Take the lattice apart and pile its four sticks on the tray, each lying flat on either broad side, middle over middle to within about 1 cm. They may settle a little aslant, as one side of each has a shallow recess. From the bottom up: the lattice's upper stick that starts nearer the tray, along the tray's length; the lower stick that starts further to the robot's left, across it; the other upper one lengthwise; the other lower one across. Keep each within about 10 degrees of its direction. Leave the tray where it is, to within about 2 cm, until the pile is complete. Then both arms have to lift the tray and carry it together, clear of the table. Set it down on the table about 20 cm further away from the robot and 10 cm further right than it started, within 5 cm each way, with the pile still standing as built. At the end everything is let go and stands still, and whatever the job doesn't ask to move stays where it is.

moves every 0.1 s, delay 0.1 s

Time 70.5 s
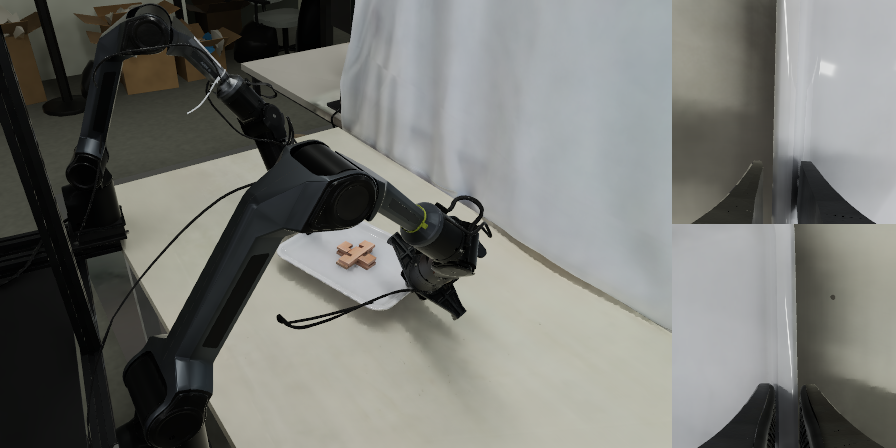C534 R540654440490579561562553442009 L492655480536586463564448443009

R542486500502500497491 L542487498
R542486499502500497491 L542487498
R542487499502501497491 L543488498
R533487500502501497491 L534488498
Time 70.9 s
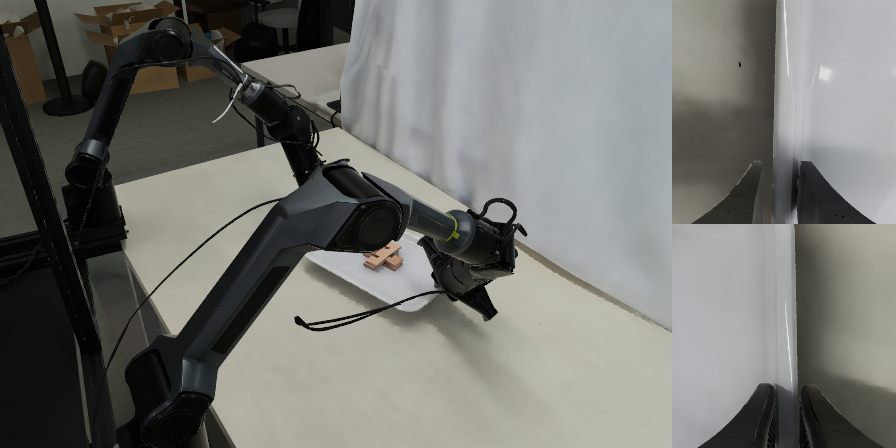C534 R552655440490579561562553442009 L504656480536586463564448443009

R529488499502500497491 L529489497
R528490500502500497491 L528491498
R523488501502500497491 L523490498499500497492
R520491500502500497491 L520492498499501497492
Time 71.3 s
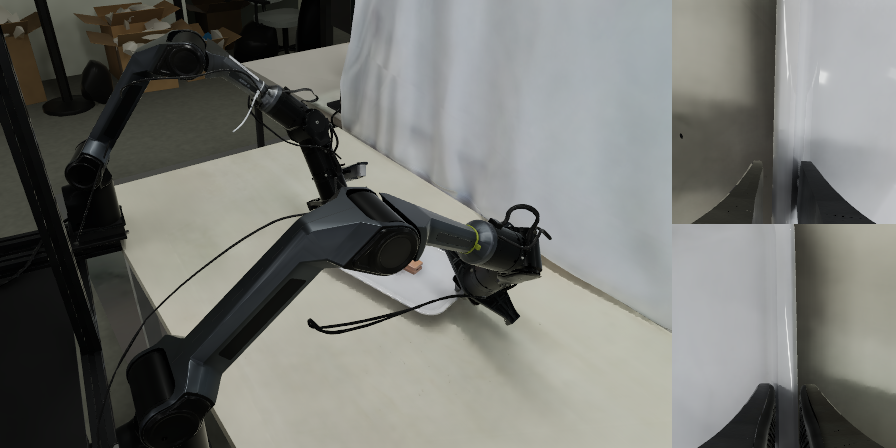C534 R560657439489579561562553442009 L512657479536586463564448443009

R517492500502500496491 L517494498499501497492
R515490500502501496491 L515492498500501497492
R512491501503501496491 L512492498500501497492
R510491501503500496491 L511493499500501497492
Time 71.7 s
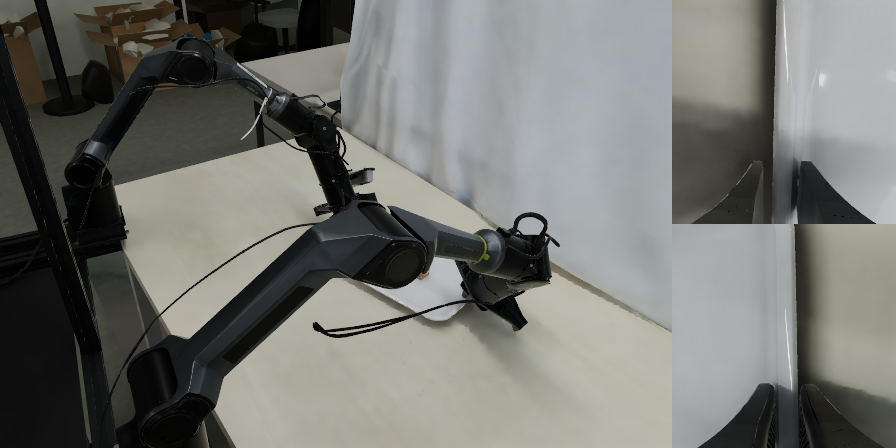C534 R563660439489579561561553442009 L515660479535586462564449443009

R511492502503500496491 L510493499500501497492
R509491502503500496491 L509493499499501497492
R508494502502500497491 L507495498
R507496501502500497491 L506497498
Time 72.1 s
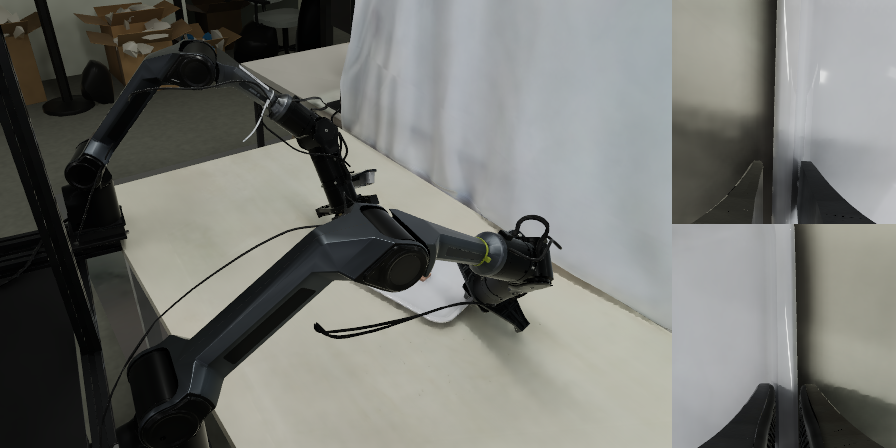C534 R564661439490579561562553442009 L516661479536586463564448443009

R506499502502500497491 L506499498
R505499501502500498491 L505500498
R505499501502500498491 L505499498
R504499502502500498491 L505499498
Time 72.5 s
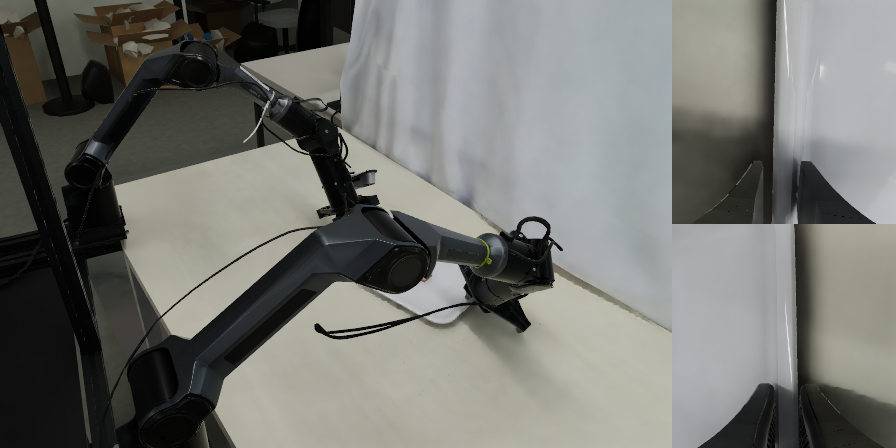C534 R564661439490578561562553443009 L516661479537585462563447443009

R504498502 L504499498
R504498501 L504499498
R504499501 L504499498
R504499501 L504499498
R504498502 L504499498
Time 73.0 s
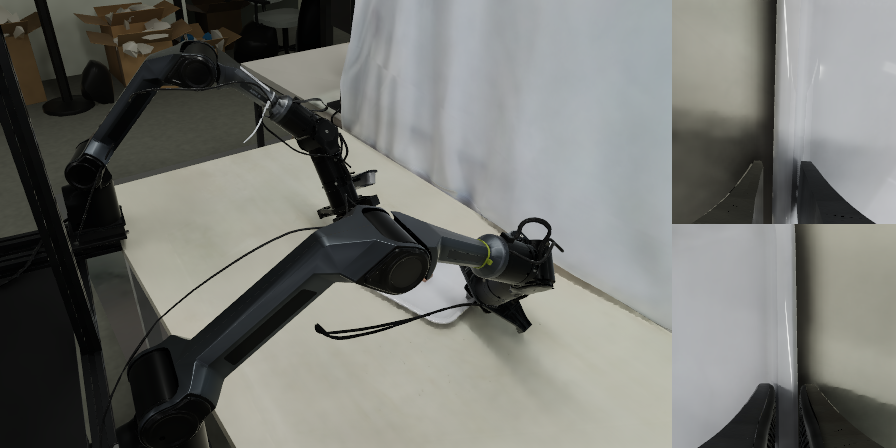C534 R565661439490578562562553443009 L517661479537585462563447443009

R502499502 L503499499
R501499502
hold
hold
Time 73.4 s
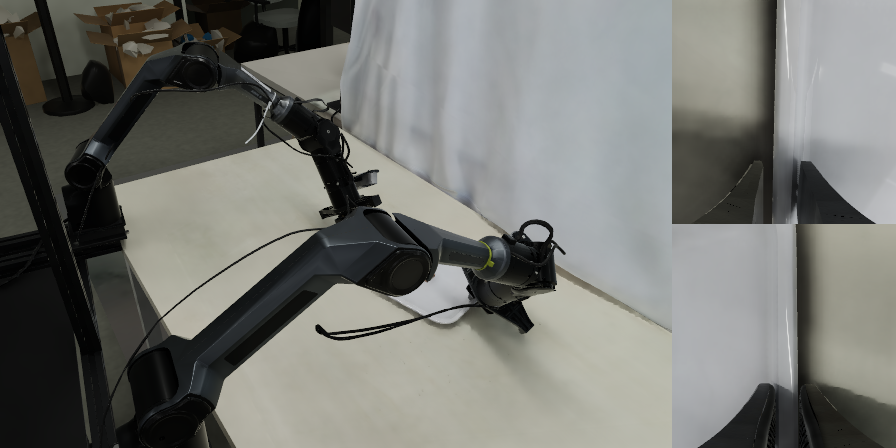C534 R566661439491577563563553443009 L518661479538584462562446443009

hold
R500498501500500499514 L499498499500500500514
R500497500500500499507 L499497498500500500507
R501494499500500499509 L498495499500500500509
R501492497 L495493502
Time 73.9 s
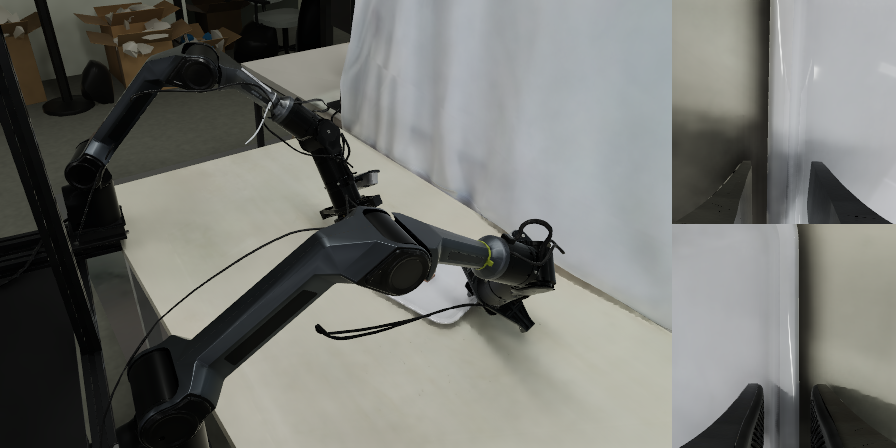C534 R566661439492577563564552443017 L518661479538584461562446443017

R503485494499500501508 L492486505500500501509
R505478491499500501507 L489479508500500501507
R509468488500501501508 L486470512500500500508
R511460485501501502505 L485461514500500500505
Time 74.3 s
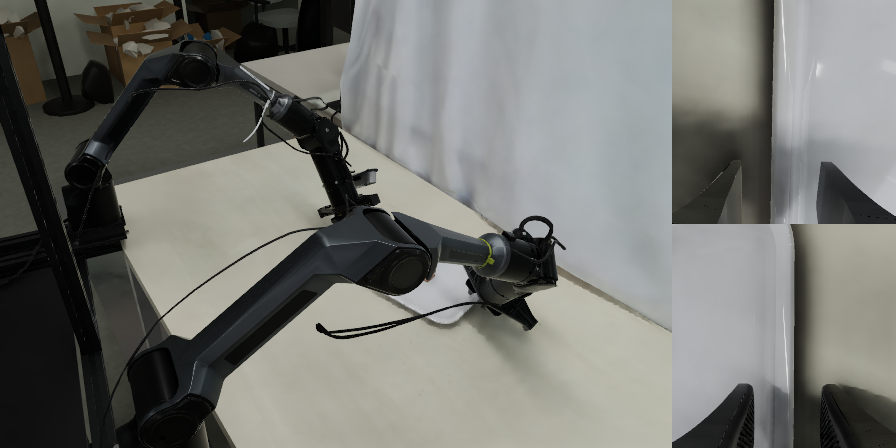C534 R567660439493578562565551443026 L516660479537585461562447443026

R511456485 L486459515
R510455486 L487461513
R506465491 L490472509
R502473494 L494481506
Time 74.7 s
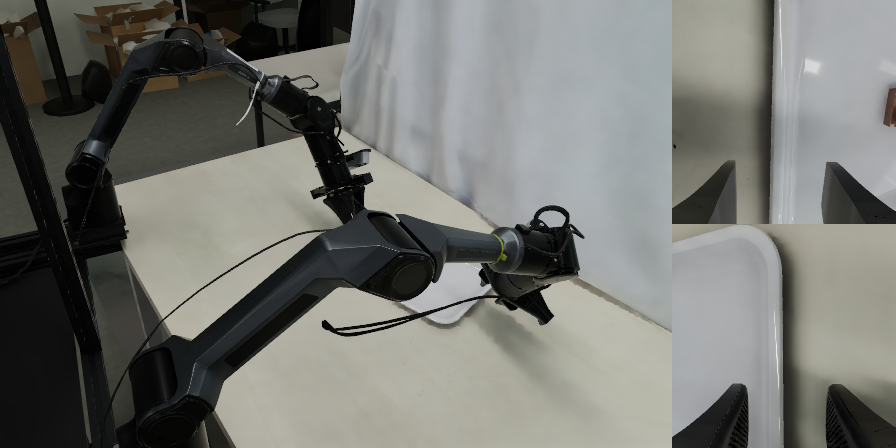C534 R571652435493578562563552442030 L513651483537585462563447443029

R499479496 L496487503
R499482497 L497489502
R499482497 L497489503
R499482497 L497489503
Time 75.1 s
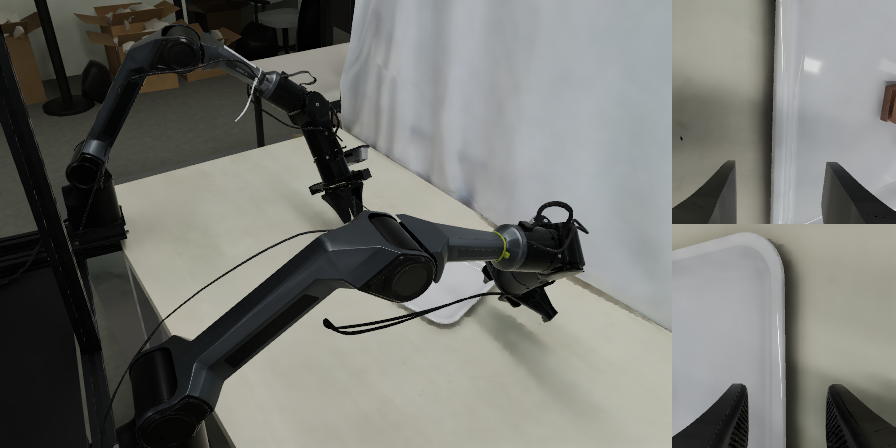C534 R572651435492578562563552443030 L512650483537585461563447443029

R500484497 L498490503
R501488498 L499493502
R501494499 L499497501
hold
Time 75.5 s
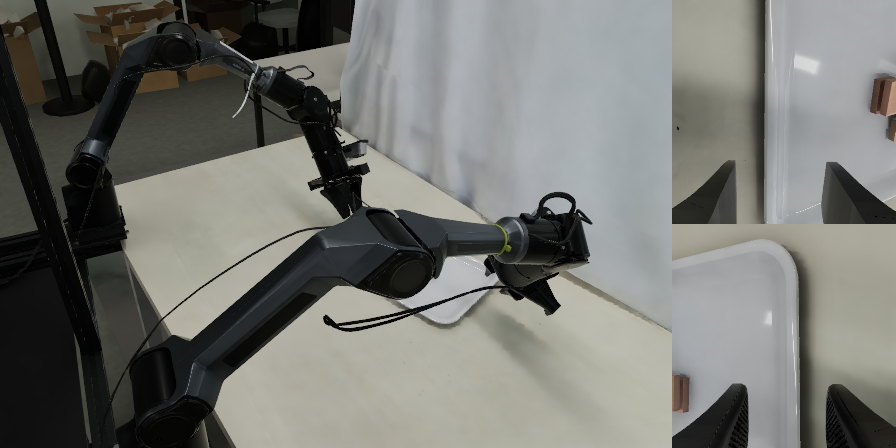C534 R572646434492577563563553443030 L512647484537584461562446443029

hold
hold
hold
hold
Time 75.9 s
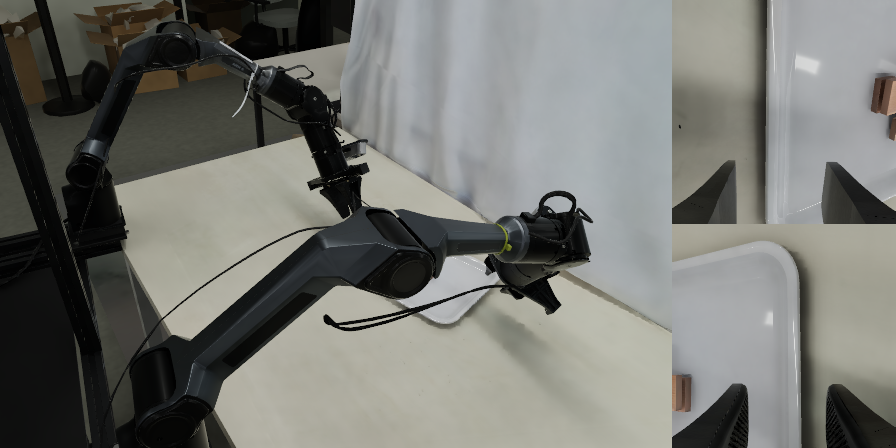C534 R572646434492577563563553443030 L512647484537584461562447443029

hold
hold
hold
hold
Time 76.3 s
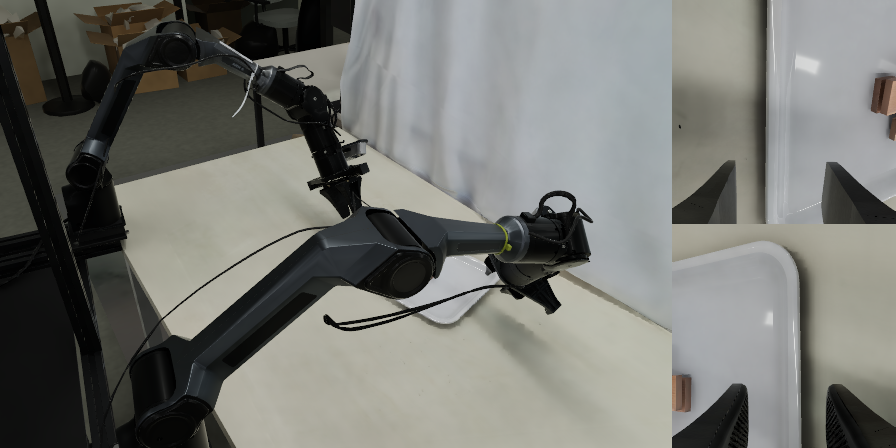C534 R572646434492577563563553443030 L512647484537584461562447443029

hold
hold
hold
hold
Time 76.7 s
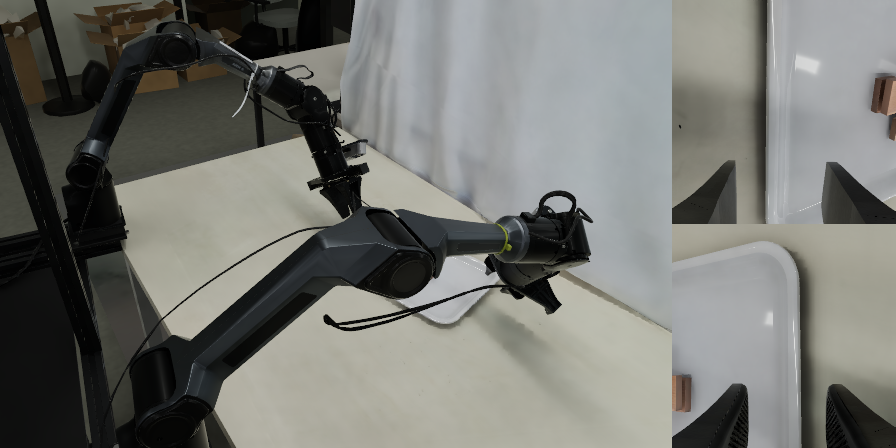C534 R572646434492577563563553443030 L512647484537585461562447443029

done
